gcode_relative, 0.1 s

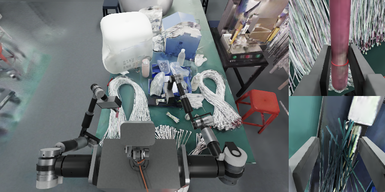R 619 -211 68, 0 -1 -100, 99 16 0, 35. L 448 186 192, -4 -34 -94, -12 -93 34, 15. Camera -147 -21 1301, 55 0 -84, 1 -100 0

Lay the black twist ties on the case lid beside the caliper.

T1 G91 G1 X0.9 Y0.4 Z1.0 A0.0 B0.0 C0.0 S23.8
T2 G91 G1 X0.0 Y0.0 Z0.0 A0.0 B0.0 C0.0 S11.6
